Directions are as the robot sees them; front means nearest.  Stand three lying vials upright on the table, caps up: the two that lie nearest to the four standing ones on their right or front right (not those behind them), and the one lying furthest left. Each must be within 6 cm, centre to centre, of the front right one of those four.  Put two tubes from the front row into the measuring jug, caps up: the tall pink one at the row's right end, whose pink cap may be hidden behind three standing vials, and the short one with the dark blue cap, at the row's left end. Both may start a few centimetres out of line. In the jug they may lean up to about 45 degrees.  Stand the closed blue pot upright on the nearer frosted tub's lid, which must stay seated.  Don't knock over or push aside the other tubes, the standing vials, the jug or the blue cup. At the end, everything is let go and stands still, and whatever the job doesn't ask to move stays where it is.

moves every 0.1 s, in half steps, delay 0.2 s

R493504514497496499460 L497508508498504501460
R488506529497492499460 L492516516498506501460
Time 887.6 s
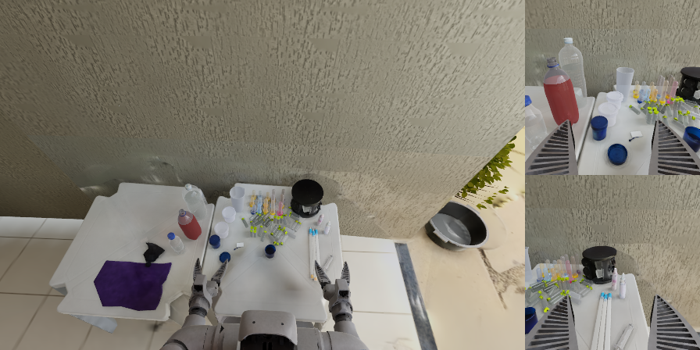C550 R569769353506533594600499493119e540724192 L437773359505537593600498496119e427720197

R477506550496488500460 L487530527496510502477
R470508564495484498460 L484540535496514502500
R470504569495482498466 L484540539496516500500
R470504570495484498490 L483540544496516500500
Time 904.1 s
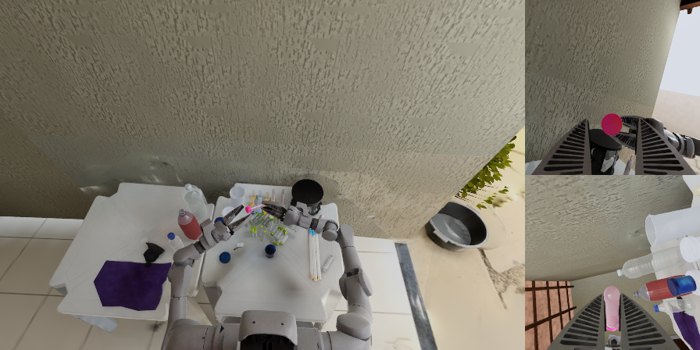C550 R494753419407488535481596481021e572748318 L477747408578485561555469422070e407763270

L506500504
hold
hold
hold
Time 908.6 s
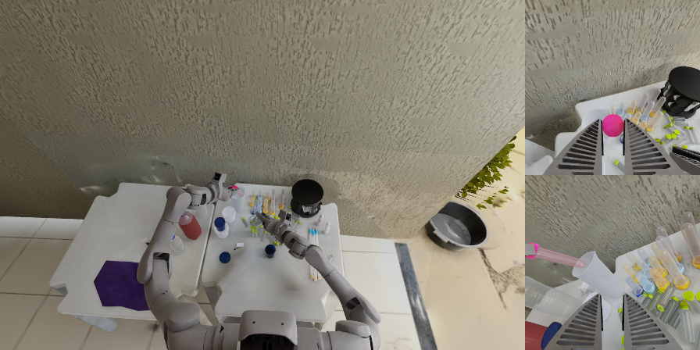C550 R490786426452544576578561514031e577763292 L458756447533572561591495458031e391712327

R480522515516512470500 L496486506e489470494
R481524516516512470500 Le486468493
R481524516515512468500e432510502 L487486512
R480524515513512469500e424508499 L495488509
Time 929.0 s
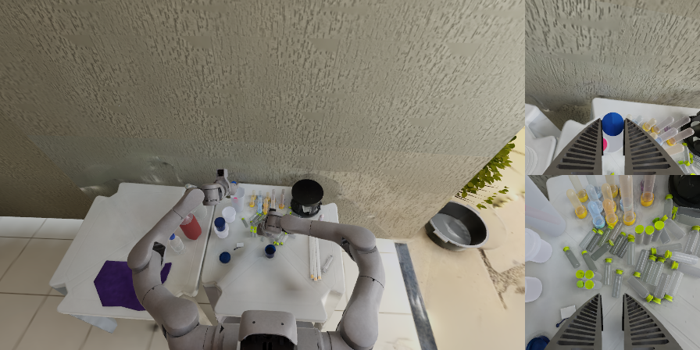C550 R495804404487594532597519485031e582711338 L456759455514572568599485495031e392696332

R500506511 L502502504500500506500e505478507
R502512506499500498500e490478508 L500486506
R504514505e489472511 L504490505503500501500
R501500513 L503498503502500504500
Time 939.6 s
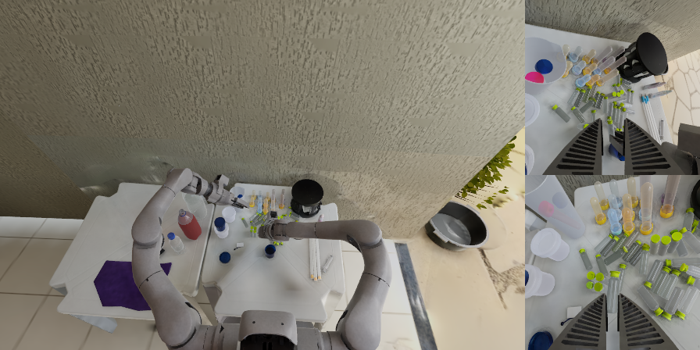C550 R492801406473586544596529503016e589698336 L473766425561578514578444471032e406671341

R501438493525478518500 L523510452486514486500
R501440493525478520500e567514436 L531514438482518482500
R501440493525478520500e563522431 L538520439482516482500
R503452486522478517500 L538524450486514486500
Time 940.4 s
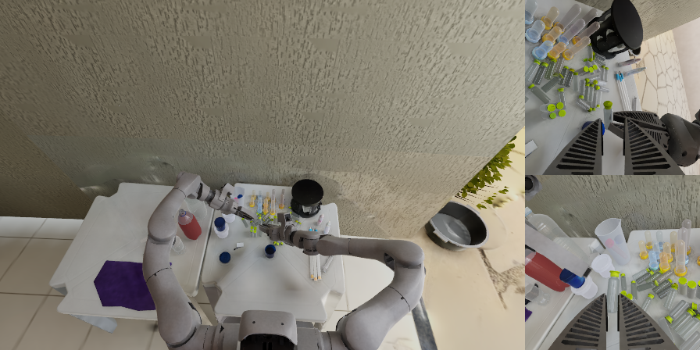C550 R492780404441559555581542541016e612699316 L484770410575566492561427471032e415676347

R500490494504494505500 L516522491
R498492494503496503500 L515516494
R500498496 L507508497e516498507
L506508498e517498506
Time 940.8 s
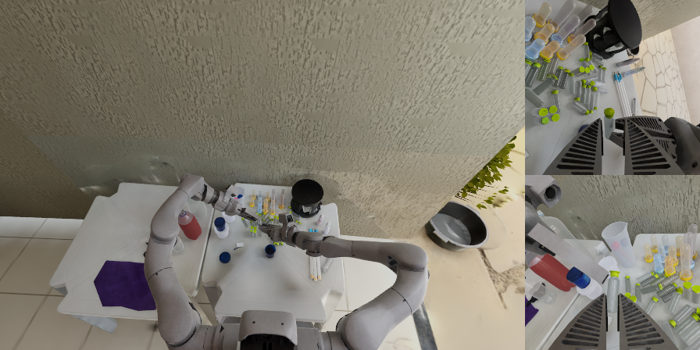C550 R492778403438556555578543545016e614700314 L488773409575565491561426470032e417677348

L507502501
L506504500
L504508498
L504510498e515504505
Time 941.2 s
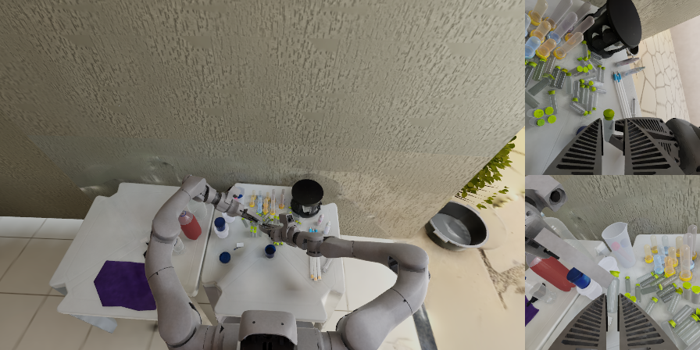C550 R492778403437555555578543545016e614700314 L490774409575565491560426470032e418677348

L506510498e516504507
L503504501
hold
L496502502
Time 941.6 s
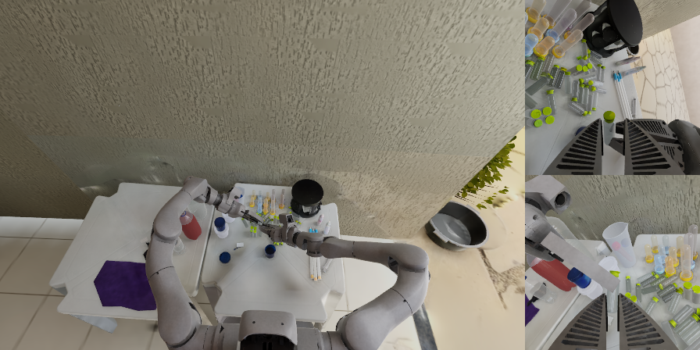C550 R492778403437555555578543546016e614700314 L492776408575565491560426470032e419677349

L494502502
L494502502
L497498503
hold
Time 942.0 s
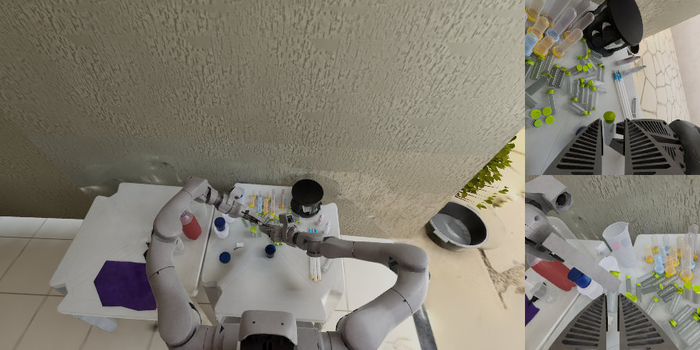C550 R492778403437555555578543546016e614700314 L492776408575565491561426470032e420677349

hold
hold
hold
L500500500499502498481
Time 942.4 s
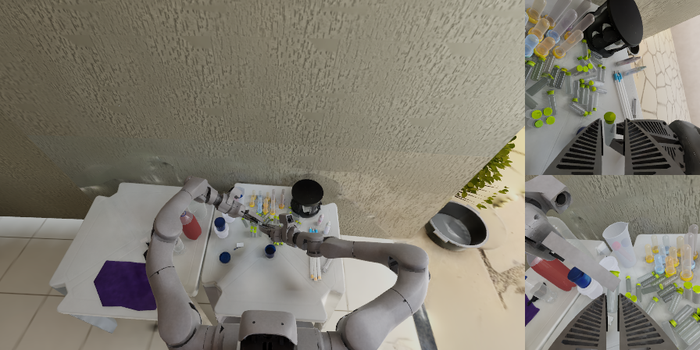C550 R492778403437555555578543546016e614700314 L492776408575565491561426470032e420677349

L500500500499502498481
L501502497500500500492
L503500497
hold
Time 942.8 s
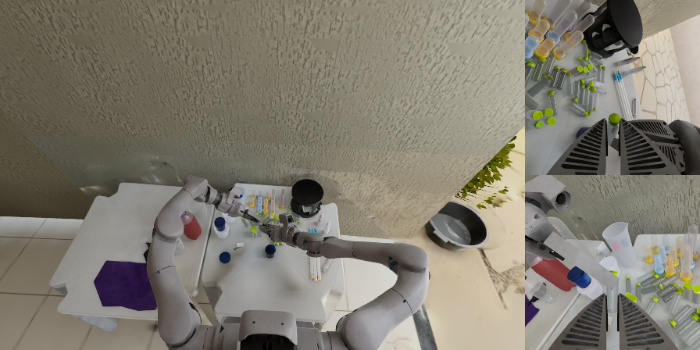C550 R492778403437555555578543546015e614700313 L491776409575565491560426470018e421677349

hold
L501498497500500500506
hold
Le505502502
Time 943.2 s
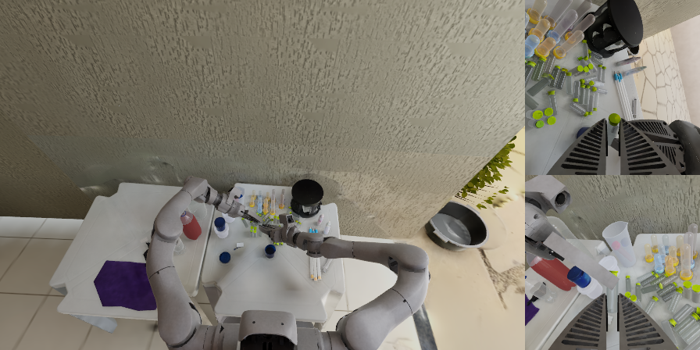C550 R492778403437556555578543545015e614700313 L491776409575565491560426470018e420677349

Le508502503
hold
hold
hold
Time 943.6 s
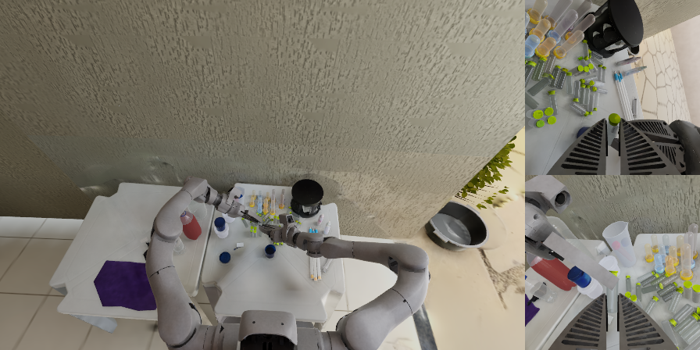C550 R492778402437556555578543546015e614700313 L491776409575565491561426470018e420677349

R501498502502500499517 Le510502503
R501498502502500499517 Le510502503
R501498502500500500511
hold
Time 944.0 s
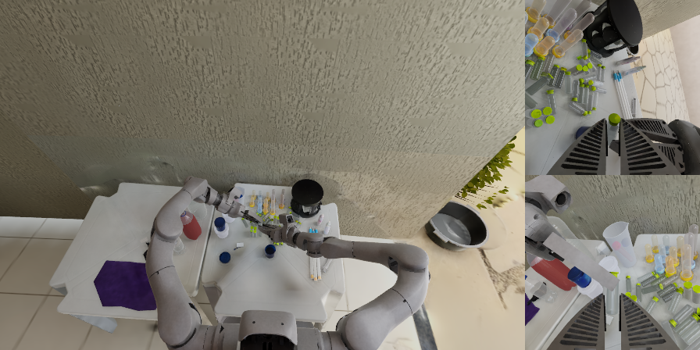C550 R492778402437555555578543546025e614700313 L492776408576565491560426470018e420676349

hold
hold
hold
R505496496 L494496500
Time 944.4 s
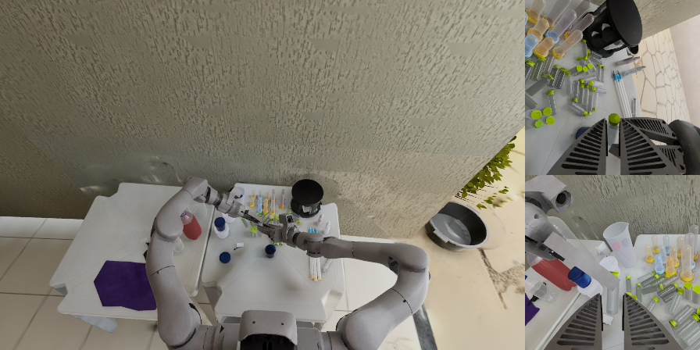C550 R492778403437555555578543546031e614700313 L491776408575565491560426470018e421676349

R510492492 L486490502
R523482478 L476484499504502500500
R534476467 L466480497508502503500
R532476472 L479500496522502506500
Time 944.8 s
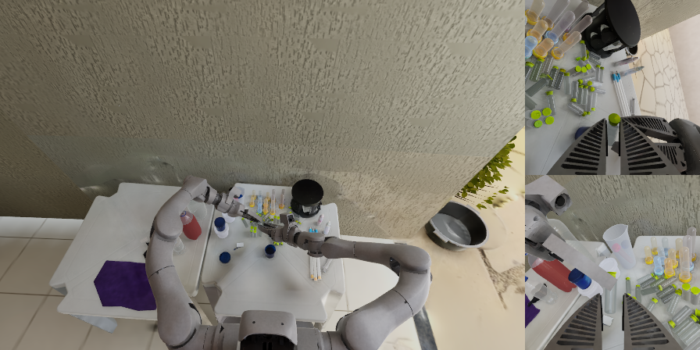C550 R494775401437555555578543546031e616699310 L490774408576565491560426469018e417674347

R526480479 L490520496533502506500
R514492486 L500522494536504503500
R505500491 L500524496536504505500
R500506494 L498530494537504506500e426520450
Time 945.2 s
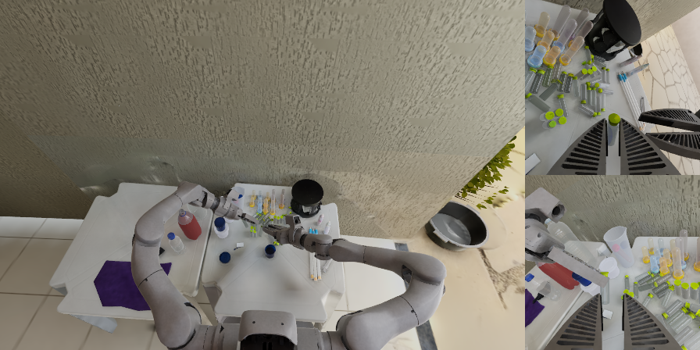C550 R499771398437555555578543546031e620698304 L487777407573569500562435456018e406671341

R500506494 L497532493536502505500e433528452
R500506494 L498538490534502503500
R500506494 L498538490535504505500
R500504494 L501534491535504505500
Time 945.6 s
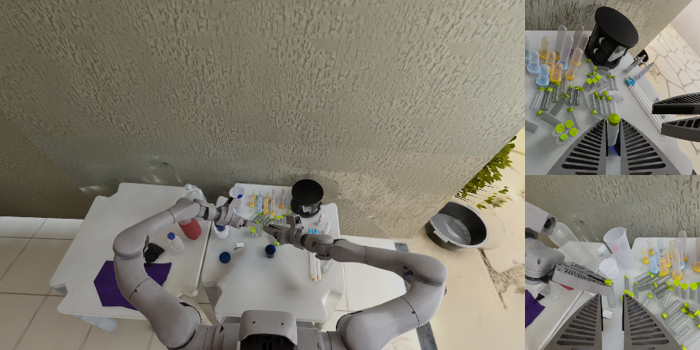C550 R499771398437555555578543546031e620698303 L488782406570570517563452439017e393674332

R500504496 L500536489535504505500
R500502500 L500538489535504505500
L500538489533504506500
L502540488532502504500
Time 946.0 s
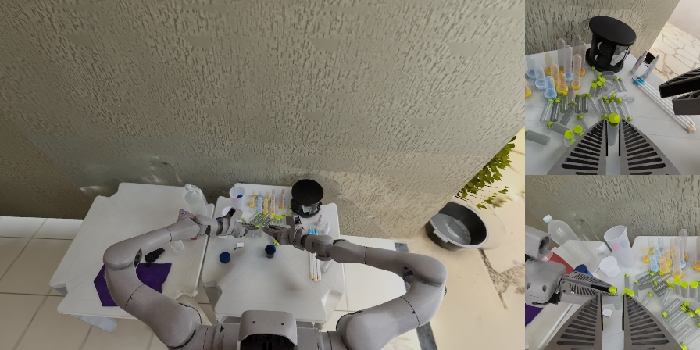C550 R499771397437555555578543546031e620698303 L488789405567567532562473427017e386679326

L502540488532502504500e486550486
L501554487523502504500
L499568487516502502500
L499570492510502503500
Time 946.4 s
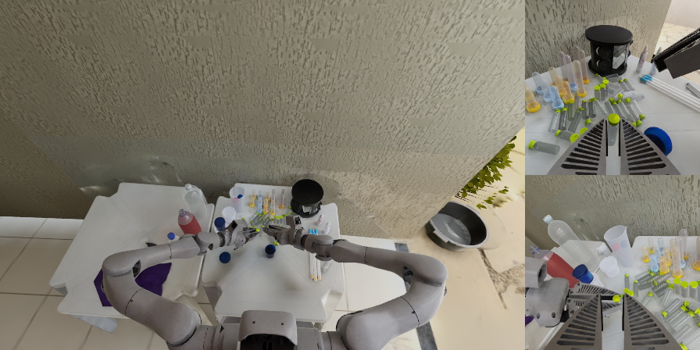C550 R499771397437555555578543546031e620698303 L488796404566560546561494421017e383688324

L499560492
L500548494
L498540496
L498532496
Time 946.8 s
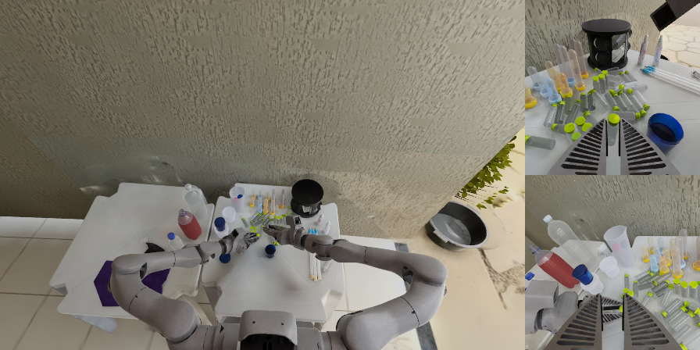C550 R499771397437555555578543546031e620698303 L488807403566557549561499420017e386695326

Re499488503 L497520499
Re500488504 L498516501
R499490507 L498516501
R502496504 L498514501
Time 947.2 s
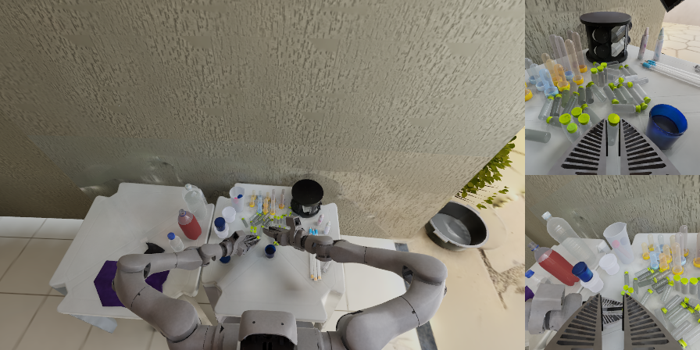C550 R499772396437556554578543546031e620697304 L488813403565558549561499420017e388698328

L498512501
L499512503
L499512503
L499512503
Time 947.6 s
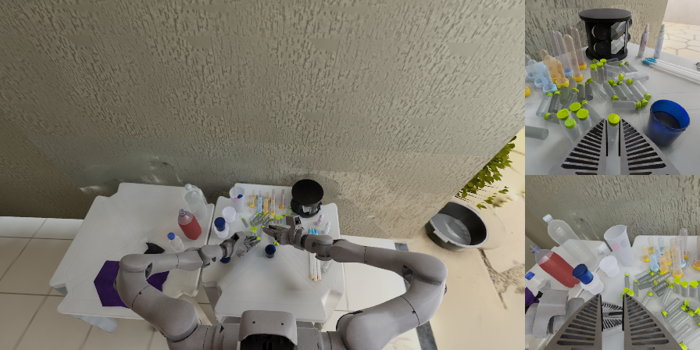C550 R499771397437555555578543546031e620696304 L488815402566558549561498420017e389700329

L498510501
L497510497
L496508495
L496508495
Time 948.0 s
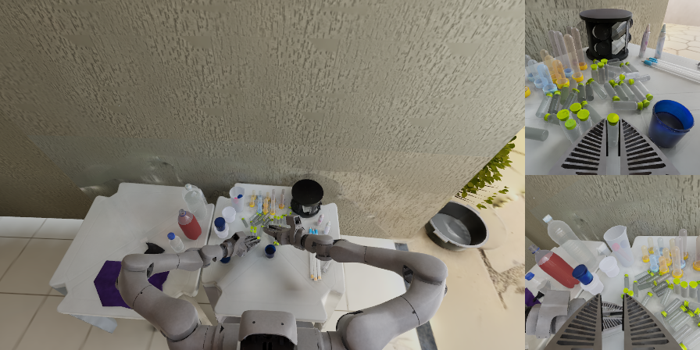C550 R499771397437555555578543546031e620696304 L488816403566557549561499421017e389701330

L496508495
L496508495
L497508497
L497508497
L497508497
R516500507499486507500 L496508495499500503516
R533500512496474512500 L496508495499500503516
R556506520494472511500 L493496494500500500510
R554506521495470513500 L491482493
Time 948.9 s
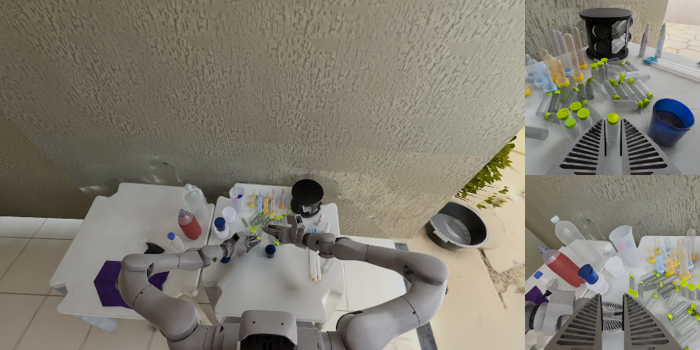C550 R499770397431552550572547551031e620696304 L488816403565557549561499420026e389700329

R552506522496470512500 L485456489
R549510519494470511500 L478436488
R528512510495482504500 L483452496
R510514504 L486458503493492505500
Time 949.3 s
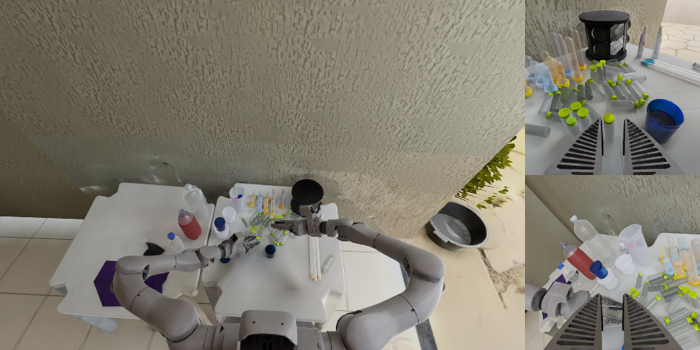C550 R509769401416545531553556564031e619696306 L486812400566558549560499420031e386697326

R500506496 L488456498487486510500
R500504496 L496458512484480513500
R498504496 L504470526480476515500
R498504496 L515482531478478515500
